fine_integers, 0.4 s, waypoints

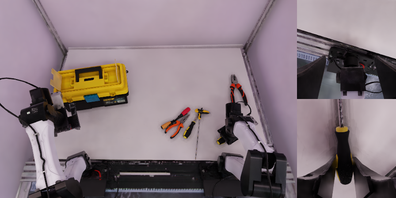R 154 -345 18, 15 -30 -94, -88 -48 1, 31. L 131 360 196, 32 10 -94, 31 -95 0, 88. Camera -172 -7 975, 50 3 -87, 1 -100 -3
15394,-34462,1792,25211,-14954,4257,3073,13104,36014,19625,-30113,-4777,-5189,8782

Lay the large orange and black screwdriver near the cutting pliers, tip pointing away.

15394,-34462,3192,25186,-14986,4406,0,13074,36052,19563,-30138,-4805,-5111,8844
